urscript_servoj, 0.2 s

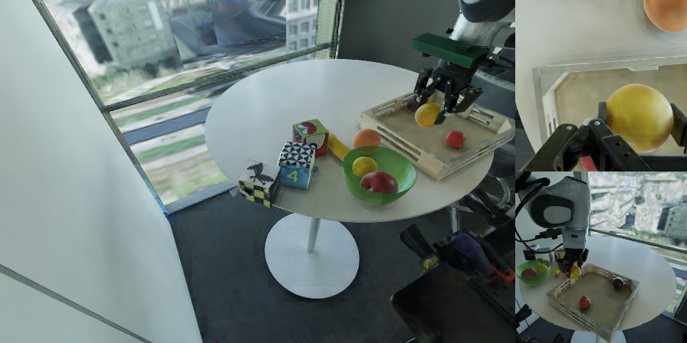R joints -32 7 21 -142 12 146 74, 460 -64 114, 0 16 -99, 100 -6 -1, 58. Camera 143 533 496, 66 -24 -71, -42 -90 -9
servoj([-0.5585, 0.1172, 0.3704, -2.4869, 0.2040, 2.5496, 1.2931])
rq_move(87)

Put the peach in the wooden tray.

servoj([-0.5400, 0.1672, 0.3416, -2.4307, 0.0700, 2.5609, 1.4103])
rq_move(204)
